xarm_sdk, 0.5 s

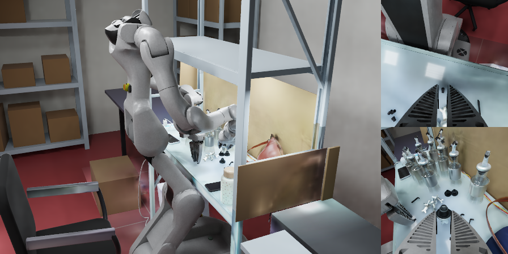R 444 39 116, 17 69 -70, 91 -38 -16, 33. L 323 123 26, 3 -10 -99, -28 95 -10, 20. Camera -409 -1583 893, 35 87 -34, 93 -38 0
right.set_servo_cartesian([443.7, 38.6, 115.9, -167.4, -44.0, 58.5])
right.set_gripper_position(230)
left.set_servo_cartesian([323.4, 123.0, 25.5, -174.0, 0.0, -163.7])
left.set_gripper_position(142)

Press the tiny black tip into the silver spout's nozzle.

right.set_servo_cartesian([443.6, 38.5, 115.7, -167.4, -44.1, 58.5])
right.set_gripper_position(0)
left.set_servo_cartesian([324.0, 120.7, 15.3, -173.9, -0.1, -163.7])
left.set_gripper_position(91)
